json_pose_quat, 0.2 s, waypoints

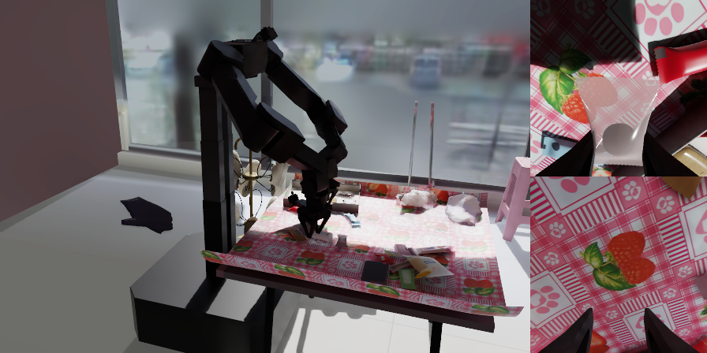R 461 -289 97, -1 1 -100, 44 90 0, 42. L 432 19 74, 0 1 -100, -71 71 1, 37. Base. Camera 747 -1612 778, -30 89 -34, 95 32 0
{"right": {"position": [0.461, -0.289, 0.097], "rotation": [0.008, -0.226, -0.974, -0.003], "gripper": 0.042}, "left": {"position": [0.432, 0.019, 0.074], "rotation": [0.001, -0.381, 0.924, 0.007], "gripper": 0.037}, "base": [0.000, 0.000, 0.000]}

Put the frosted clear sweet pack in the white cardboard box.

{"right": {"rotation": [0.007, -0.226, -0.974, -0.003]}, "left": {"position": [0.421, 0.044, 0.074], "rotation": [-0.003, -0.437, 0.899, 0.008], "gripper": 0.032}}
